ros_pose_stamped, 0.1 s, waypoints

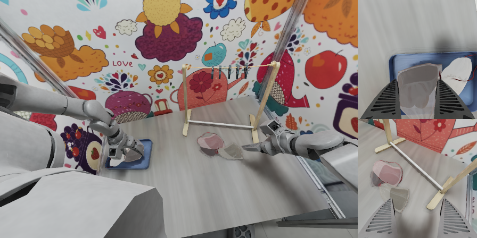R 441 -151 142, 47 31 -83, 70 -70 14, 119. L 296 476 65, 0 0 -100, -15 99 0, 96. Base. Head 15 55. Camera 52 41 818, 55 24 -80, 22 -97 -14
right_pose: {position: {x: 0.4414, y: -0.1515, z: 0.1421}, orientation: {x: -0.874, y: -0.387, z: -0.291, w: 0.048}}
right_gripper: {position: 0.1188}
left_pose: {position: {x: 0.2959, y: 0.4764, z: 0.0648}, orientation: {x: 0.076, y: -0.997, z: -0.002, w: 0.000}}
left_gripper: {position: 0.0961}
base: {forward: 0.0000, left: 0.0000, turn_left: 0.000}
head: {pan: 0.258, tilt: 0.952}

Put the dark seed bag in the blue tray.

right_pose: {position: {x: 0.4422, y: -0.1521, z: 0.1422}, orientation: {x: -0.874, y: -0.385, z: -0.292, w: 0.048}}
left_pose: {position: {x: 0.2959, y: 0.4764, z: 0.0498}, orientation: {x: 0.076, y: -0.997, z: -0.002, w: 0.000}}
left_gripper: {position: 0.0892}
head: {pan: 0.257, tilt: 0.946}
